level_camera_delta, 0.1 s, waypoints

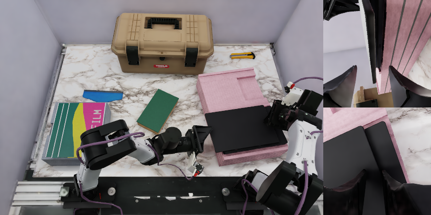R 425 829 405, 0 79 62, 97 15 -18, 28. L 176 846 356, 97 19 16, -19 98 -3, 51. Camera 960, 0 87 49, 100 0 0

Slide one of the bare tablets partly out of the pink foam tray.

R459509482492500513499 L500500501500500500499
